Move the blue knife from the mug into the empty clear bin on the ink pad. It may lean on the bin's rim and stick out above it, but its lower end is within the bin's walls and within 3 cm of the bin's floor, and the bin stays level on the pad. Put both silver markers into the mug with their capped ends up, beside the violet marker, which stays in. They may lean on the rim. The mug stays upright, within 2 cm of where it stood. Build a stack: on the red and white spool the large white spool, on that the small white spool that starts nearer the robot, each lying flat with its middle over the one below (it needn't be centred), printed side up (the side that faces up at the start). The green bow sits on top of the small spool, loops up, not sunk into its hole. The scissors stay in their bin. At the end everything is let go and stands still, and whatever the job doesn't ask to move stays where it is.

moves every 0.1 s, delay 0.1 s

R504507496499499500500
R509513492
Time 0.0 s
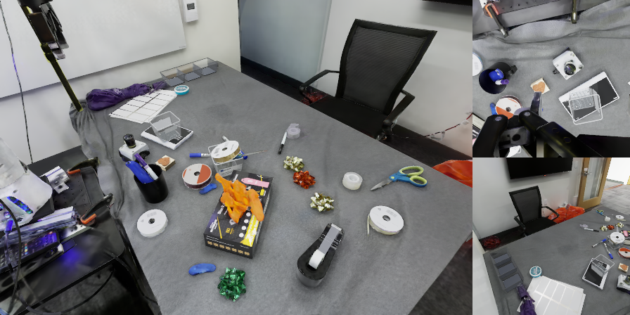C541 R381553418501600501462499592087e294490334

R516524485495496498500
R524532480491493496500
R520526484493494496500
R521528484491492496487
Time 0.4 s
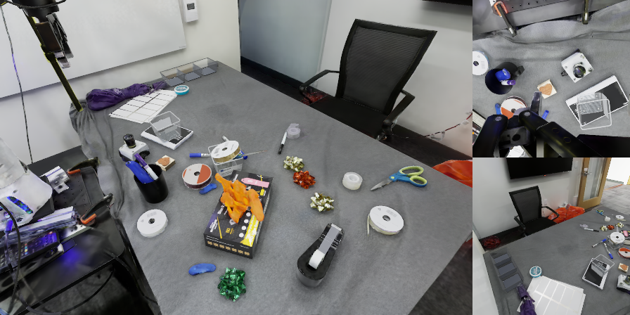C541 R384559414502600496459505591087e295489335

R523530483488490495487
R522528484488490494489
R523532483486489494486
R524535482485487494487
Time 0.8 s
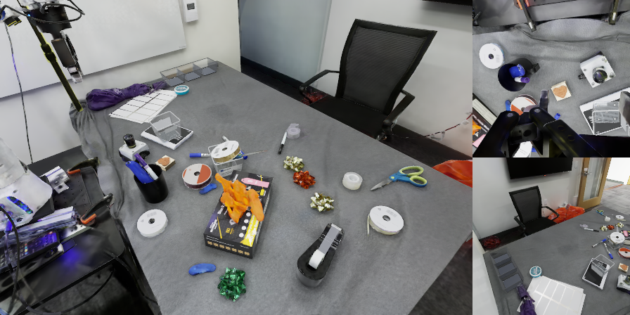C541 R389568410507599486452516586073e298486338

R520528485488490495489
R520530485486489495487
R522532484484487494489
R518525488488489495491
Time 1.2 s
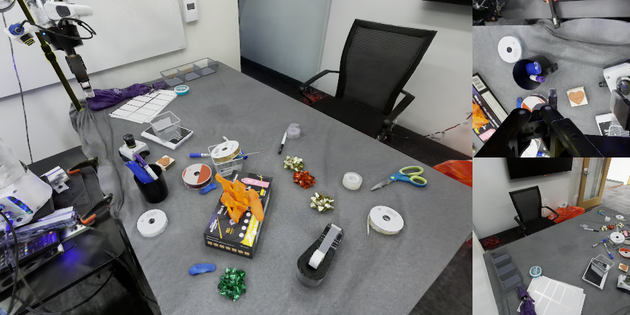C541 R394577405514595473445530578054e301482343

R518529487487489495482
R520531486485488494482
R517524488488490495484
R517530488487490495494
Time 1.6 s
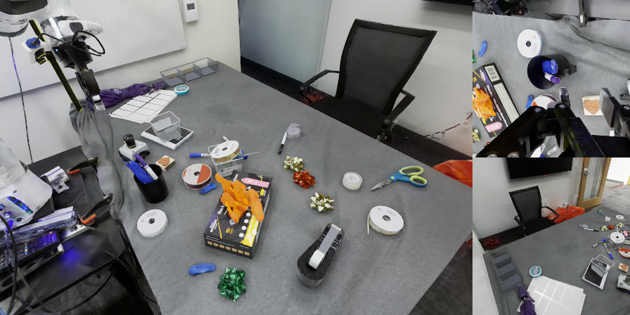C541 R399586401522590462439543566034e305479349

R519533488487489494500
R517529490489491494500
R515532490489492495500
R514531490490492496500
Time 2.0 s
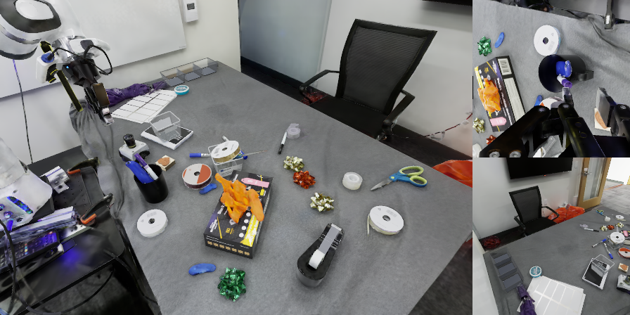C541 R403595397531583453435555553031e310475358

R514530491491493496500
R512528493492494497500
R508519497495496498500
R507516498497497499500
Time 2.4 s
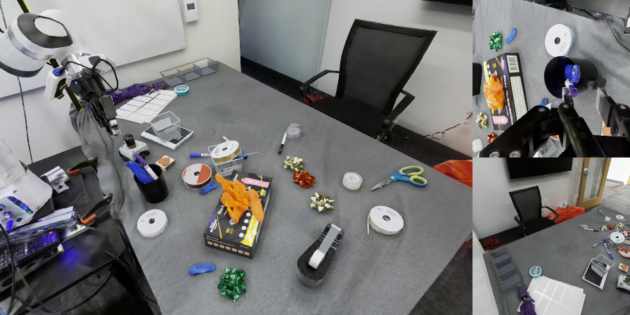C541 R406603394538576447434562542031e318473366

R508513499498498498500
R509511499499498498500e521497509
R509510500499498498500
R508510501
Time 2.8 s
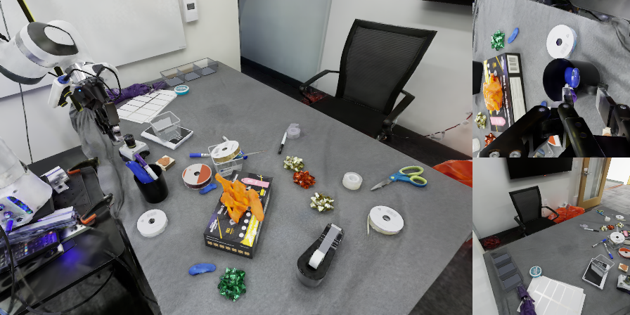C541 R407607392540574445433564538031e323472369

R508510501500499499500
R509509501500499499500
R509508501
R508505502
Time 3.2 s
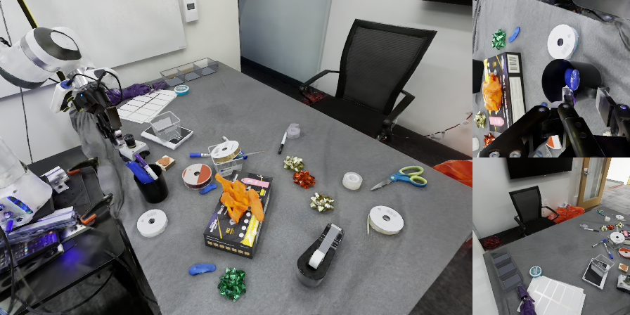C541 R408609391541573445433565536031e327471371

R507503503
R506501504
R506500505
R506499504
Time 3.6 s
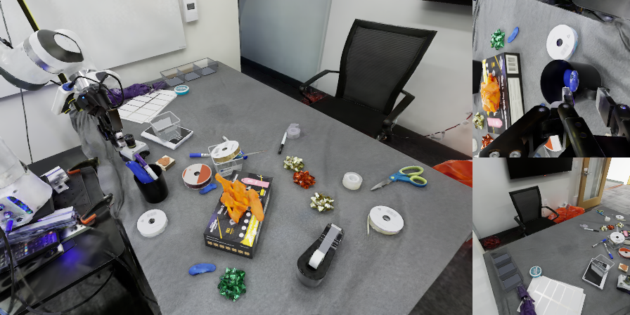C541 R408611391541573444433565535031e330471372

R506499504
R505500503
R503500502
hold
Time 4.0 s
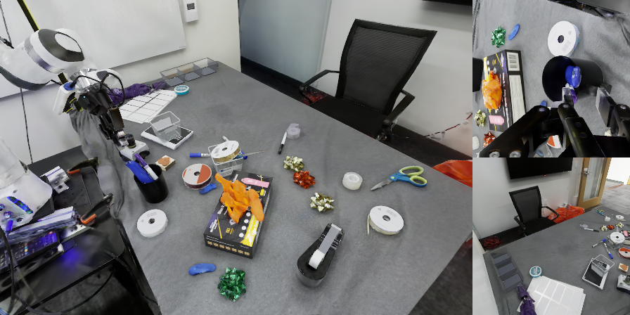C541 R409610392542573445433565536031e330471372

hold
hold
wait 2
R504508493499501500500
R508517487499502500500
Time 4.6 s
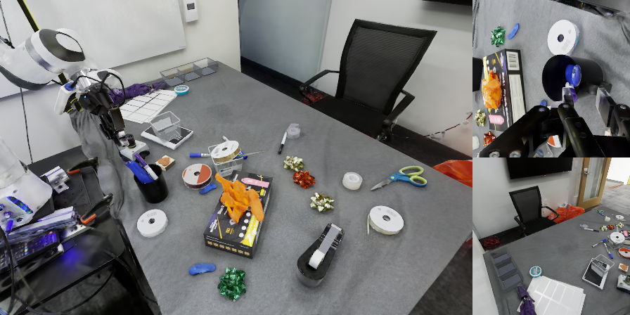C541 R410611392542573445433565536031e331471372

R507517488
R507521487500503501500
R507520489
R508518490
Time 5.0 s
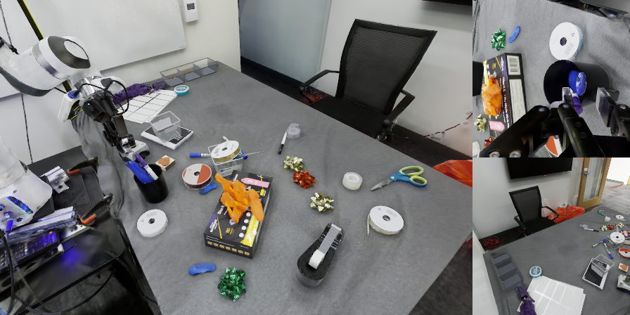C541 R412615388542572444435566536031e337471374

R506515492
R505513493
R505511494
R505510494
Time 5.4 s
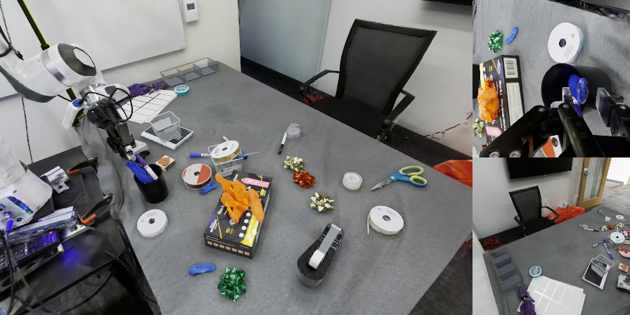C541 R414619385541572444435566537031e344472376

R504509494
R503507495
R503507495
R504507495
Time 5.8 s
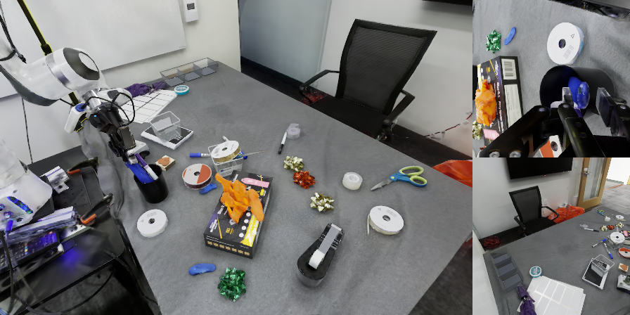C541 R415621383541572444435566537031e348472376

R503505496
R502504497
R501502498
hold
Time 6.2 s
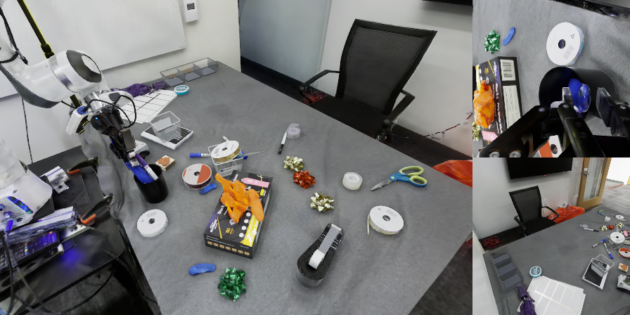C541 R416623383541572444435566537031e351472376

hold
hold
hold
hold
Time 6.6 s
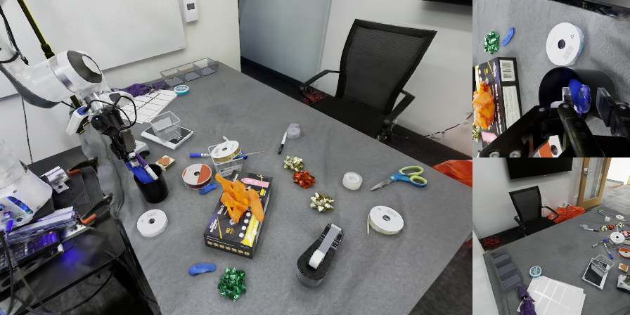C541 R416623382541572444435566538031e351473376

R500500500500500500468
R500500501500500500468
R499500501500500500470
R499500501500500500480
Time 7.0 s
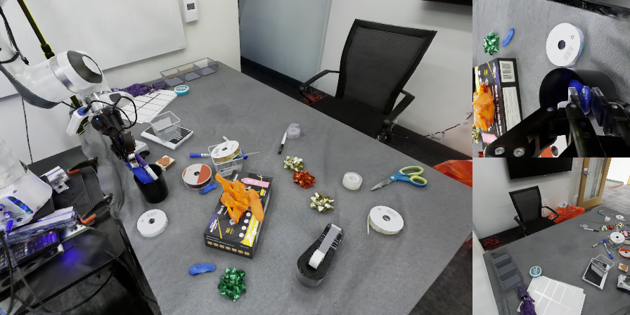C541 R416623382540572444435566538017e351473376

R499500501500500500486
R499500501500500500486
R499500501500500500486
hold
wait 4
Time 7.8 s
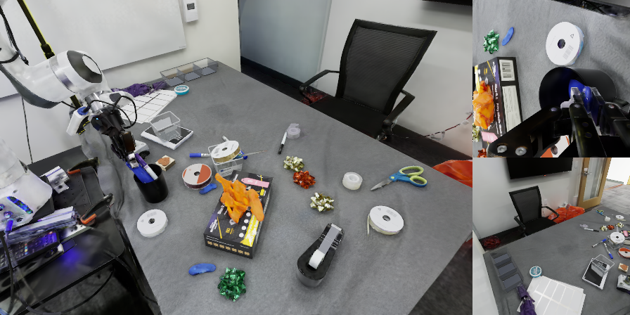C541 R416623383541572444435566538014e351472376

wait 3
R497492500
R495485502
R492477504
R492470504
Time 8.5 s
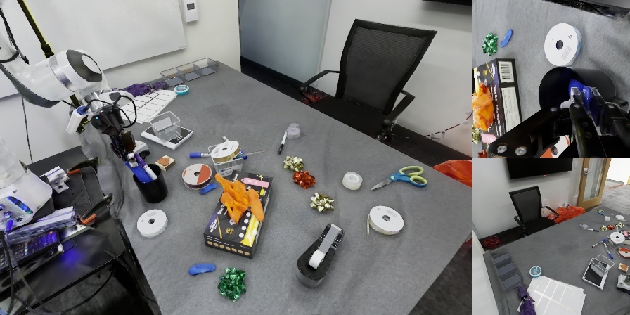C541 R415622383539573444435565539014e349472376

R491465503
R490463501499497499490
R489460500498497498490
R489457499498497498490
